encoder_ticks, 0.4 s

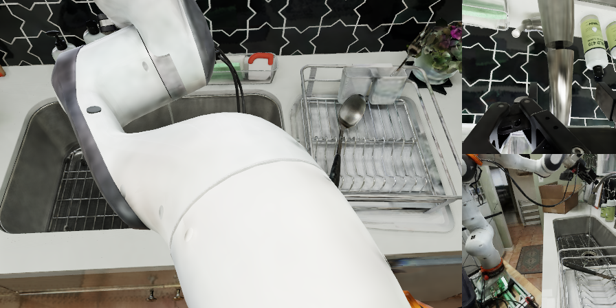R joints -30 -7 3 -112 -10 149 14, 608 -316 347, 56 -39 -73, 57 82 1, 64. Camera 129 -10 764, 36 -40 -84, -75 -66 -1
1712,1965,2077,771,1940,3741,2208,64

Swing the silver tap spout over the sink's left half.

1712,2046,2093,817,1846,3769,2321,64
